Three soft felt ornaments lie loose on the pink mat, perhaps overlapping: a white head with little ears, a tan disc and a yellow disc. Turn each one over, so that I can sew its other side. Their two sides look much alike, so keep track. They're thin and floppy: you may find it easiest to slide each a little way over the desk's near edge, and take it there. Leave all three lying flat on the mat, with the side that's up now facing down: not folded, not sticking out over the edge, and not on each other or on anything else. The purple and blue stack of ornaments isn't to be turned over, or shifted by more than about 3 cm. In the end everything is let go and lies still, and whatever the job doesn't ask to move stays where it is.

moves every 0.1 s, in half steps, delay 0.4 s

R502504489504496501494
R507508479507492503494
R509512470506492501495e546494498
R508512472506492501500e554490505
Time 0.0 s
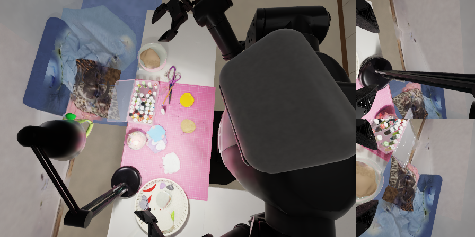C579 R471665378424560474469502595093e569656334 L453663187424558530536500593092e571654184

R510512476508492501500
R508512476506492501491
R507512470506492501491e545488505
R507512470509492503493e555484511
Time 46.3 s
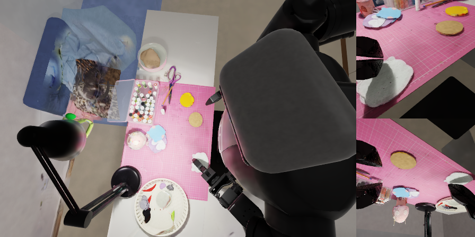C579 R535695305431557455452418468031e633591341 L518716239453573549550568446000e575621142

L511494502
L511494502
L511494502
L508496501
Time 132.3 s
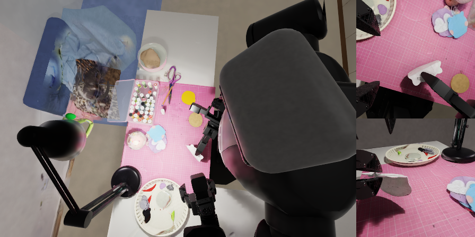C579 R520702245460555426525584549009e604637349 L517691218492594533597500523084e538591130

R469494495510498496492
R471492495508498499492
R477494496508498497492
R484494499
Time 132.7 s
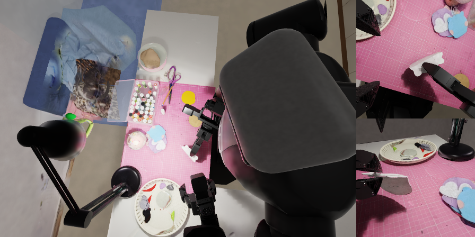C579 R514702244463562431528578556009e600642345 L517691218492594533597500523084e538591130

R492496499
hold
hold
hold
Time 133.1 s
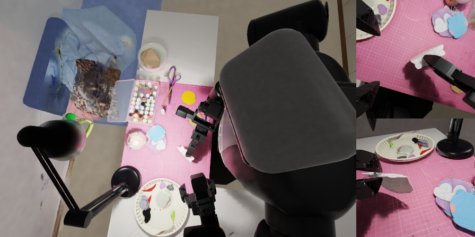C579 R509701243466567434529574560009e595646342 L517691218492594533597500523084e538591130

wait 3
R506504509
R513508518
R520512523498500500492
R520512523
R520514525
R518512523
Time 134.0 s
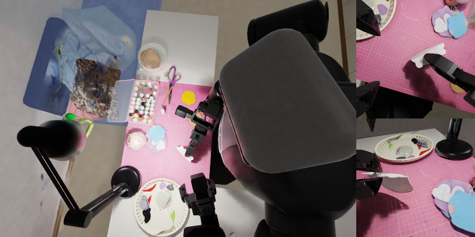C579 R510701244466567434529574560009e595645343 L517691218492594533597500523084e538591130

R515510520500498500492
R515512520
R515514520498498500492
R520520521
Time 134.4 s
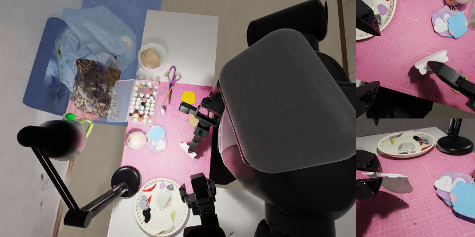C579 R513703249466566433529575560009e598642347 L517691218492594533597500523084e538591130

R518520523
R518520523498500500492
R516520522
R518520521
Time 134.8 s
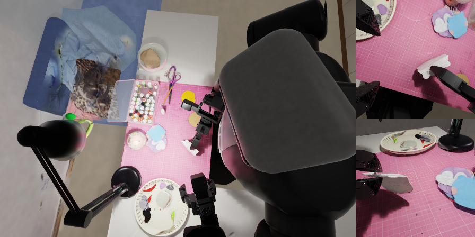C579 R516705252466565432527576559009e599639351 L517691218492594533597500523084e538591130

R510510513
R510512511
R508514511498498500492
R510516513
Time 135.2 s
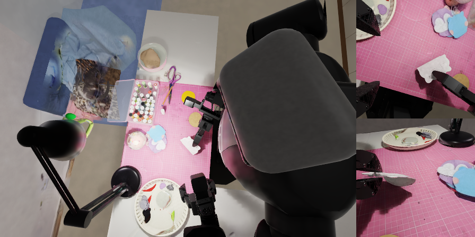C579 R519709256466564431527577558009e600636354 L517691218492594533597500523084e538591130

R508514513
R508512509
R508512509500500500492
R508510509
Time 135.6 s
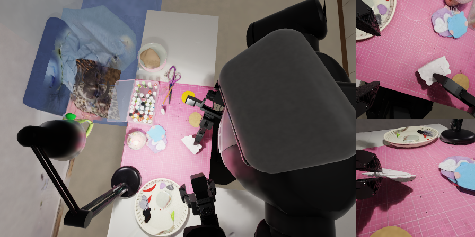C579 R521711258467563430527577558009e601635355 L517691218492594533597500523084e538591130

R506510509
R508510509498500500492
R505510507
R508512509
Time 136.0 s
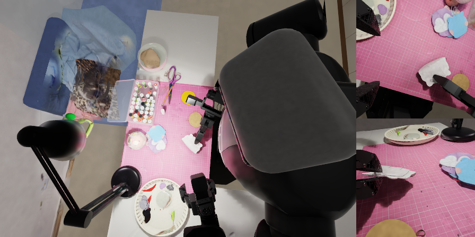C579 R522713259467563430526578557009e601634356 L517691218492594533597500523084e538591130

R505510507
R505510507
R505510507500498500492
R505510507
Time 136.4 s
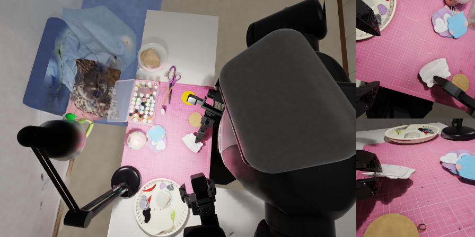C579 R523714260467562429526578556009e601634357 L517691218492594533597500523084e538591130

R503510508
R501506506
R501504506
R503502506
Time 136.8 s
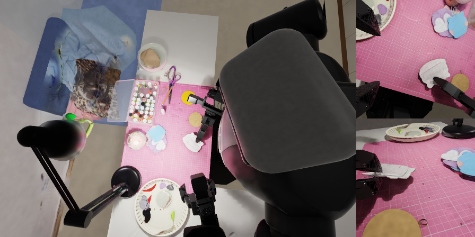C579 R524716261467562429526579556009e601634357 L517691218492594533597500523084e538591130

R503502506
R503502504
hold
hold
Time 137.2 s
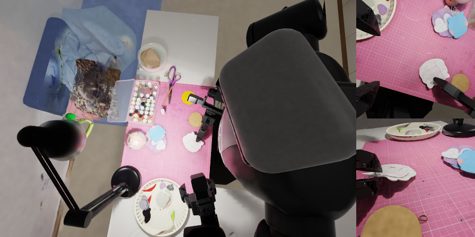C579 R524717262467562429526579556009e600634357 L517691218492594533597500523084e538591130

hold
hold
hold
R500496498498500500514
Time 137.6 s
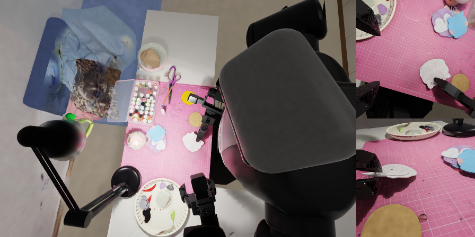C579 R524717262467562429526578556009e601633358 L517691218492594533597500523084e538591130

R499492494498500500510
R499492494500500500515
R501490494500500500510
R506492499500500500509
R509496505500500500505
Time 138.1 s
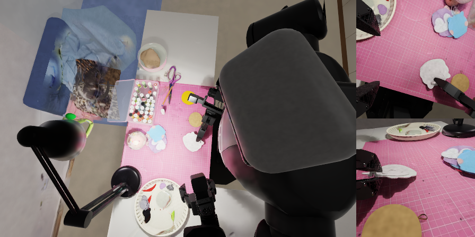C579 R524717262467562428525579556016e601633358 L517691218492594533597500523084e538591130

R509498507
R507498505
R505498503
R505498503
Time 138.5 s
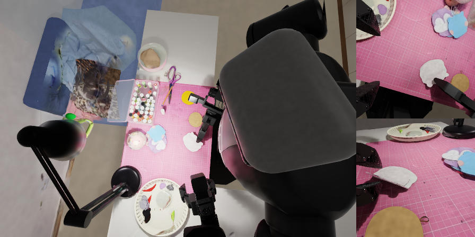C579 R525716262467562429525579556027e601632358 L517691218492594533597500523084e538591130

R505498503
R507498505
R507496505
R507498505
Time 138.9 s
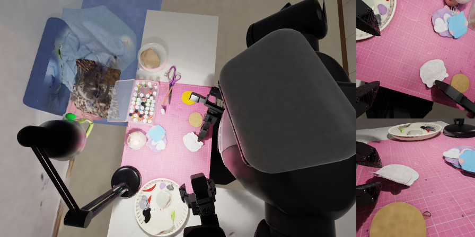C579 R526716263467562429525578557027e602631359 L517691218492594533597500523084e538591130

R507498505
R507498505
R507498505
R505496505
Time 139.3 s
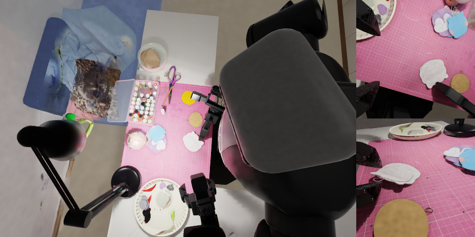C579 R528716264467562429525579556027e603630360 L517691218492594533597500523084e538591130

R505498503
hold
hold
hold
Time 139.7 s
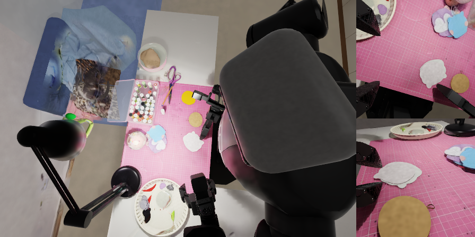C579 R529716266467562429525578557027e603628361 L517691218492594533597500523084e538591130

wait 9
R502478512
R502458524
R505450556500506500511
R509450578498512500511
R515470564500510500524
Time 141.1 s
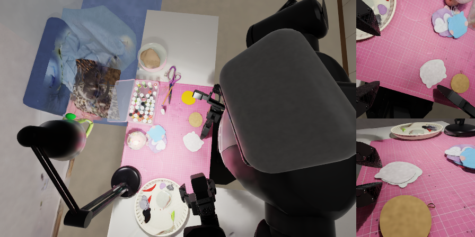C579 R530715266467562428525579556027e604626362 L517691218492594533597500523084e538591130

R513488540500508500519e518458509
R507492529500506500513e516472501
R503494530500506500505
R503492530500506500500
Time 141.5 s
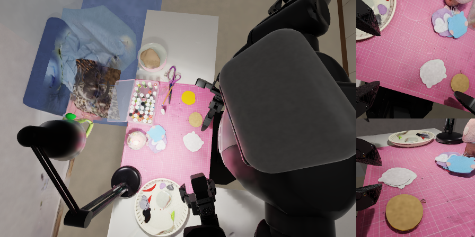C579 R530704278462561430528580554041e606614370 L517691218492594533597500523084e538591130

R505492530500506500500
R505490530500506500500
R504494522
R504494522500506500516
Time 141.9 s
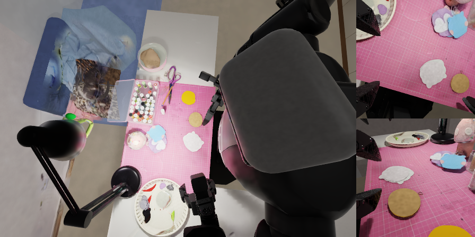C579 R531703283459560431529580552053e608608371 L517691218492594533597500523084e538591130

R502492526498506500516
R505494530498506498512
R503494532500506500500
R505494532502506500500
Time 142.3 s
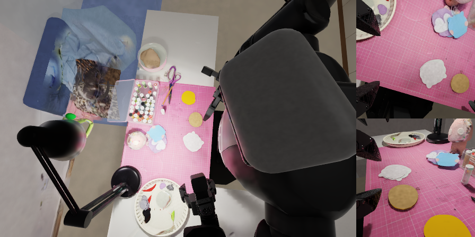C579 R532701288457560432531580551055e609603373 L517691218492594533597500523084e538591130

R505494530500508500500
R503492528498508500500
R504496524
R502498524502504498516
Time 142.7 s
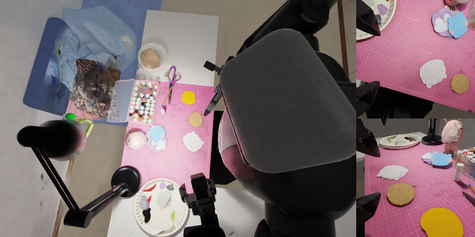C579 R533699294454559434533581549069e610598373 L517691218492594533597500523084e538591130

R502496522500506500516
R503494520500506500512e514488490
R503498520500504500505
R501498518
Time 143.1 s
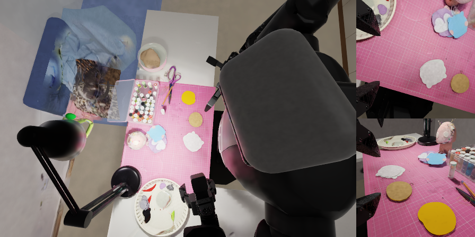C579 R533698299451559435535581547072e612594373 L517691218492594533597500523084e538591130

R501500518500504500500
R503498516
R503498516
R502498514502504498500
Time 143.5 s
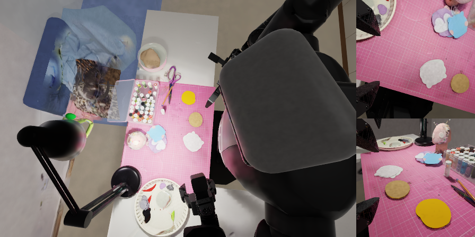C579 R534696302449557436535582546085e613591372 L517691218492594533597500523084e538591130

R502500512
R500498510
R500498512500502500500
R502498512
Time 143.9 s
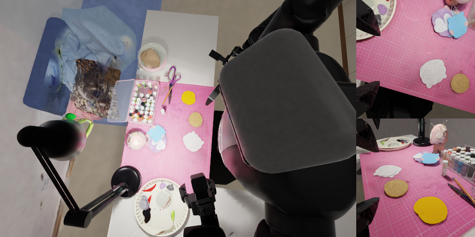C579 R534696304448558437536582545085e613590372 L517691218492594533597500523084e538591130

R502500512500504500500
R502500512
R502500514
R500500514500504500500
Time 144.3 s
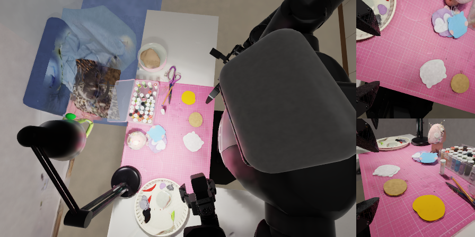C579 R534695306447558438537582545085e614588372 L517691218492594533597500523084e538591130

R502500514
R502500510
R501502506
hold
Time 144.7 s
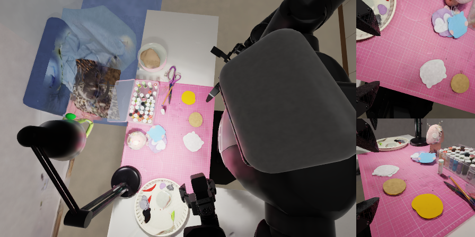C579 R534694308446557438537582544085e614587371 L517691218492594533597500523084e538591130

hold
hold
hold
hold
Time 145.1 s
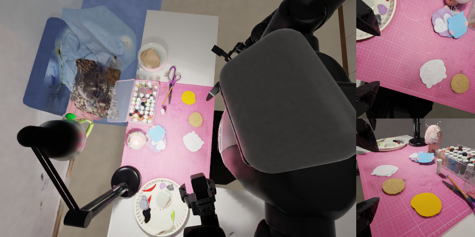C579 R534694309446557439537582543085e615587371 L517691218492594533597500523084e538591130

hold
hold
hold
hold
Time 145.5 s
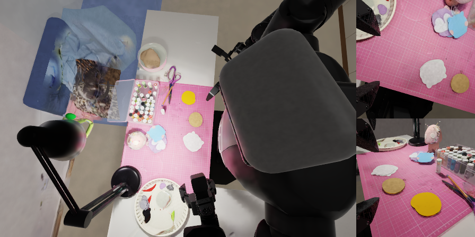C579 R535694309446557439537582543085e615586371 L517691218492594533597500523084e538591130

hold
hold
hold
hold
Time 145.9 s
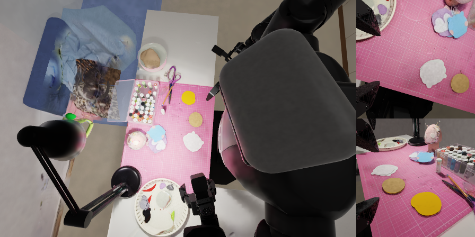C579 R535694309446557439538582543085e615587371 L517691218492594533597500523084e538591130

hold
hold
hold
hold
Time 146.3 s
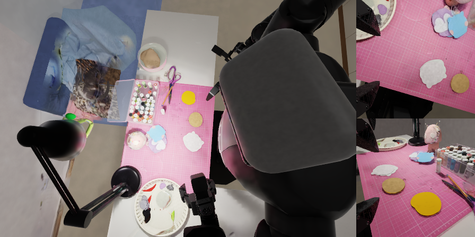C579 R535694309446557439538582543085e615587371 L517691218492594533597500523084e538591130

done
